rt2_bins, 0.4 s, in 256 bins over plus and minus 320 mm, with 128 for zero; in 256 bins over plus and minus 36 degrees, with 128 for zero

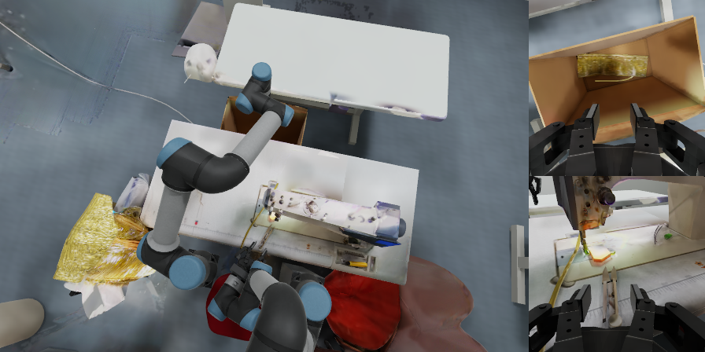R 133 0 48, 86 -35 -37, -38 -93 1, 42. L 778 123 37, 0 0 -100, 23 97 0, 34. Camera 145 -20 1250, 24 5 -97, 21 -98 0

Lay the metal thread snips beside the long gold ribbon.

0 121 131 146 128 128 128 129 128 128 128 128 128 128 153
